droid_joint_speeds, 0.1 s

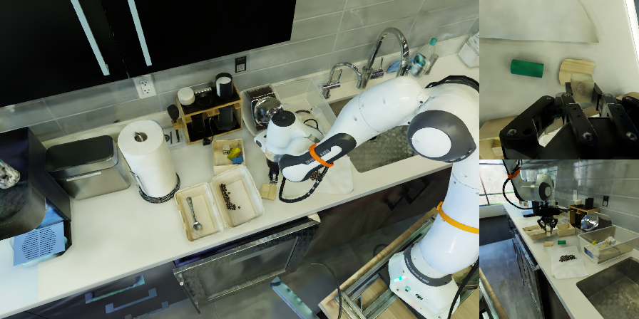R joints -4 23 20 -127 -15 149 -23, 530 164 104, 1 2 -100, -76 65 1, 31. Camera 74 634 1188, 46 -32 -83, -58 -82 0

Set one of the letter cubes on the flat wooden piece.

[0.08, 0.19, -0.12, 0.01, -0.10, 0.18, 0.08, 1.00]
